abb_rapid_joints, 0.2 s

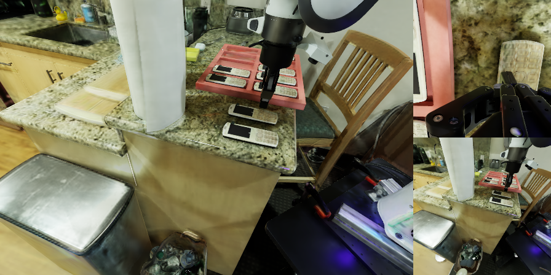R joints 14 -12 17 -144 4 132 -18, 379 227 37, 0 -1 -100, -72 70 -1, 1. Camera 31 608 335, 64 -38 -66, -46 -88 6
MoveAbsJ [13.6,-12.0,17.4,-143.8,4.1,132.2,-18.4], vmax, fine, tool0;
g_MoveTo 0.7;

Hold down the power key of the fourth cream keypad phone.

MoveAbsJ [13.3,-10.7,17.8,-144.6,3.8,134.3,-18.0], vmax, fine, tool0;
g_MoveTo 0.0;
